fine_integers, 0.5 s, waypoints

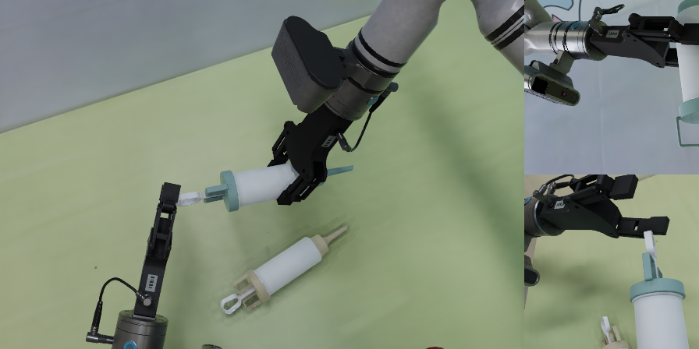R 329 -63 192, -19 59 -79, 93 -14 -33, 42. L 357 71 246, 79 -59 17, 27 9 -96, 62. Camera 172 42 894, 24 -12 -96, -44 -90 0
32929,-6304,19215,-19730,-15322,-2910,4195,35719,7083,24634,-5435,15231,-15987,6186

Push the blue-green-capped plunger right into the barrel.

32955,-6252,19148,-19739,-15308,-2941,3278,35673,8332,24807,-5400,15265,-16032,6197
